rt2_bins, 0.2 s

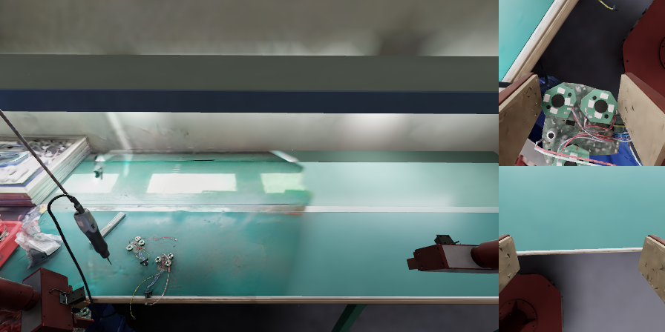R 419 -423 187, 41 -1 -91, -3 -100 0, 74. L 361 404 60, 19 -26 -95, -81 -58 0, 44. Base. Camera 124 1 708, 79 0 -61, 0 -100 0

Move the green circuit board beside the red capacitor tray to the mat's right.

0 128 128 128 128 128 128 0 142 91 129 130 128 152 255 128 128 128
